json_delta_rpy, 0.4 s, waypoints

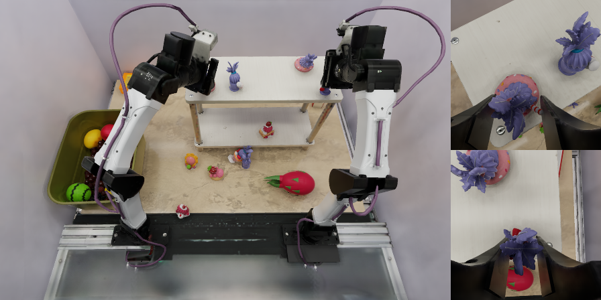R 382 -314 399, 76 -3 -65, -3 -100 1, 33. L 388 65 395, 74 -41 -54, -49 -87 -1, 53. Camera -167 9 954, 49 -1 -87, -1 -100 1

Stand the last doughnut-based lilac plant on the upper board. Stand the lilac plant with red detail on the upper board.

{"right": {"position": {"x": 18.7, "y": 2.3, "z": -4.6}, "rotation": {"roll": 0.3, "pitch": -4.2, "yaw": 1.1}, "grip": 0.00}, "left": {"position": {"x": 7.6, "y": -7.8, "z": 2.9}, "rotation": {"roll": -2.3, "pitch": -4.2, "yaw": -1.5}, "grip": 0.14}}
